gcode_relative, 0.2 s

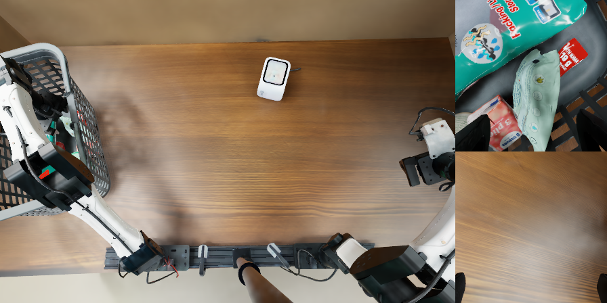R 235 -453 234, 47 -15 -87, 29 -90 31, 103. L 387 528 143, 10 10 -99, 95 -31 6, 64. Camera 37 37 912, 31 0 -95, -1 -100 0

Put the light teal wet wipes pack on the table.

T2 G91 G1 X6.8 Y2.7 Z-20.7 A1.1 B-0.9 C-3.1 S63.7
